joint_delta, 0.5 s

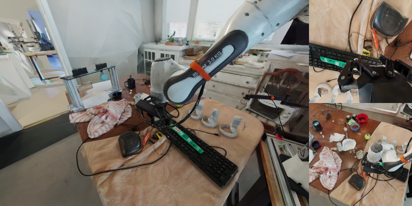R joints 16 28 -5 -111 1 140 107, 623 126 94, 3 0 -100, 99 -11 3, 70. Camera 389 539 522, 45 -73 -51, -85 -52 -1

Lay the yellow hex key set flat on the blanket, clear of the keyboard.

R568550440396454757588501
